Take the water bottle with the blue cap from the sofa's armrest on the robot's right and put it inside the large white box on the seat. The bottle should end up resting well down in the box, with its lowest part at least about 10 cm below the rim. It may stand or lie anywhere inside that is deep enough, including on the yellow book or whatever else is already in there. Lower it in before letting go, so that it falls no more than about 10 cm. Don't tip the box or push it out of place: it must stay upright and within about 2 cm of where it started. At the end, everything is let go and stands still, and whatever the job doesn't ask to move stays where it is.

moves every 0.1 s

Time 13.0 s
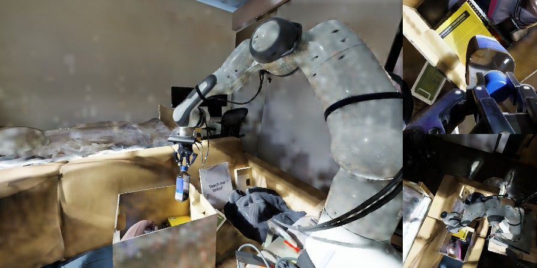C516 R477599417492596475403499525030e557469368

R497552509502498498490
R496544509502498498490
R495547509502498498490
R495549510502498498490
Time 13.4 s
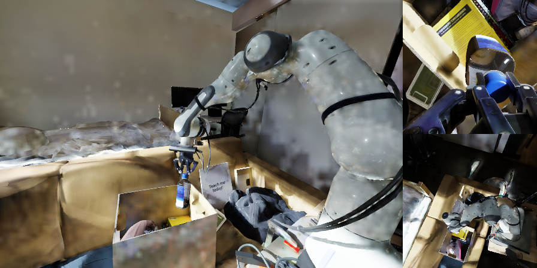C516 R478611417492596475403498525030e554476372

R495552511502498498490
R495546510502498498490
R495543510502498497490
R495538510502498497490
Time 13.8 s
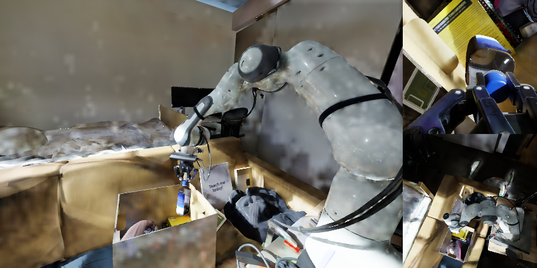C516 R478621417492596475403498525030e552482375

R494534510502498498490
R495527509502498498490
R496525508502498498490
R497523508502498497490
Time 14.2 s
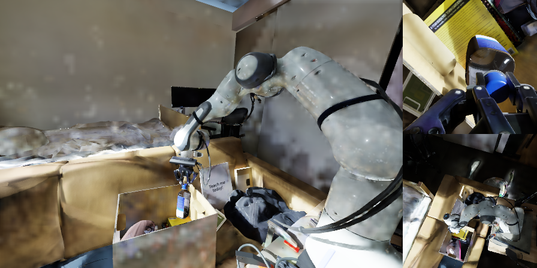C516 R477628418492596474403498525030e550486377

R497522508502498497490
R497522508502498497490
R497519507502498498490
R497519507503498498490
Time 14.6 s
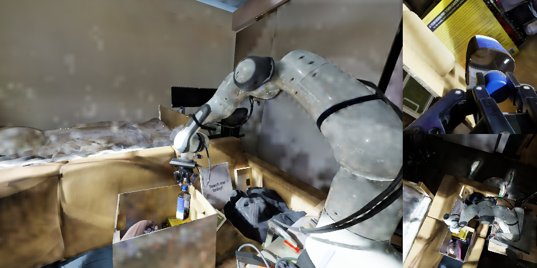C516 R477630418492596474403498525030e550489378

R497520507503498498490
R498520507502498497490
R498518506502498497490
R498516506502498497490
